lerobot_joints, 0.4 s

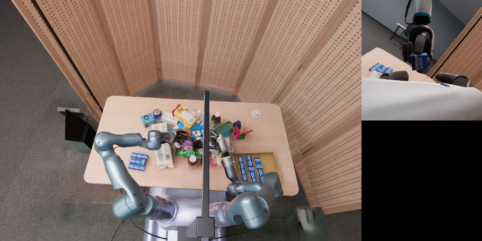R joints 30 -104 11 -83 -86 85 34, 393 -71 292, 4 100 7, 81 -7 58, 42, tips -28 92 114, -46 131 134, -46 75 91, -54 66 71, -70 68 55. L joints -64 -66 -45 -108 -64 45 33, 391 0 292, 1 -99 -16, 64 13 -76, 33, tips -4 93 118, 12 124 139, 18 75 88, 38 80 89, 57 85 83. Camera -96 35 1308, 51 3 -86, 7 -100 1
{"right_j1.pos": 30.2, "right_j2.pos": -104.0, "right_j3.pos": 11.2, "right_j4.pos": -82.8, "right_j5.pos": -86.3, "right_j6.pos": 84.8, "right_j7.pos": 34.5, "right_grip.pos": 42, "right_thumb_x.pos": -27.5, "right_thumb_y.pos": 91.8, "right_thumb_z.pos": 114.4, "right_index_x.pos": -45.9, "right_index_y.pos": 130.6, "right_index_z.pos": 133.6, "right_middle_x.pos": -45.8, "right_middle_y.pos": 74.7, "right_middle_z.pos": 90.9, "right_ring_x.pos": -54.3, "right_ring_y.pos": 66.4, "right_ring_z.pos": 71.5, "right_little_x.pos": -69.9, "right_little_y.pos": 67.6, "right_little_z.pos": 55.4, "left_j1.pos": -63.6, "left_j2.pos": -66.4, "left_j3.pos": -45.2, "left_j4.pos": -108.4, "left_j5.pos": -63.6, "left_j6.pos": 45.2, "left_j7.pos": 33.1, "left_grip.pos": 33, "left_thumb_x.pos": -4.5, "left_thumb_y.pos": 93.3, "left_thumb_z.pos": 118.0, "left_index_x.pos": 12.3, "left_index_y.pos": 124.3, "left_index_z.pos": 139.1, "left_middle_x.pos": 18.3, "left_middle_y.pos": 75.4, "left_middle_z.pos": 87.8, "left_ring_x.pos": 37.8, "left_ring_y.pos": 79.6, "left_ring_z.pos": 88.8, "left_little_x.pos": 56.5, "left_little_y.pos": 84.8, "left_little_z.pos": 83.3}

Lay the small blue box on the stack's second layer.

{"right_j1.pos": 20.2, "right_j2.pos": -88.9, "right_j3.pos": 14.6, "right_j4.pos": -109.5, "right_j5.pos": -65.7, "right_j6.pos": 82.3, "right_j7.pos": 12.7, "right_grip.pos": 50, "right_thumb_x.pos": -27.3, "right_thumb_y.pos": 92.1, "right_thumb_z.pos": 114.1, "right_index_x.pos": -45.8, "right_index_y.pos": 130.1, "right_index_z.pos": 133.5, "right_middle_x.pos": -45.8, "right_middle_y.pos": 74.7, "right_middle_z.pos": 90.9, "right_ring_x.pos": -54.3, "right_ring_y.pos": 66.4, "right_ring_z.pos": 71.4, "right_little_x.pos": -69.9, "right_little_y.pos": 67.6, "right_little_z.pos": 55.4, "left_j1.pos": -63.2, "left_j2.pos": -55.7, "left_j3.pos": -41.0, "left_j4.pos": -113.5, "left_j5.pos": -58.2, "left_j6.pos": 49.2, "left_j7.pos": 42.9, "left_grip.pos": 12, "left_thumb_x.pos": -4.4, "left_thumb_y.pos": 92.8, "left_thumb_z.pos": 118.6, "left_index_x.pos": 12.3, "left_index_y.pos": 124.8, "left_index_z.pos": 139.2, "left_middle_x.pos": 18.3, "left_middle_y.pos": 75.4, "left_middle_z.pos": 87.8, "left_ring_x.pos": 37.8, "left_ring_y.pos": 79.6, "left_ring_z.pos": 88.8, "left_little_x.pos": 56.6, "left_little_y.pos": 84.8, "left_little_z.pos": 83.4}
